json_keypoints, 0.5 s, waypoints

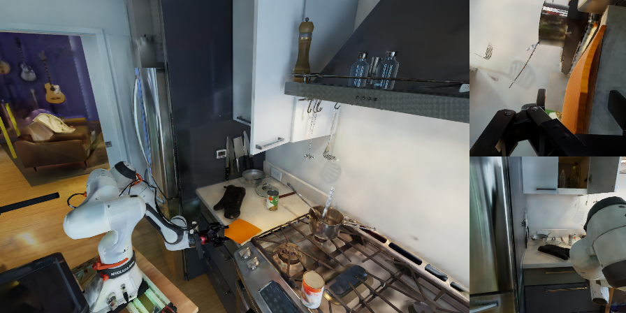R 517 -111 19, 70 -70 15, 2 -19 -98, 68. Camera -207 -775 867, 70 60 -38, 65 -76 0
{"arm": {"points": [432.7, -27.4, 0.2, 515.5, -102.8, 61.8, 517.7, -119.6, -24.5]}}

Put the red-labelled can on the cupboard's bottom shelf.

{"arm": {"points": [383.1, 22.5, 30.0, 472.6, -56.9, 74.7, 465.4, -65.6, -12.3]}}
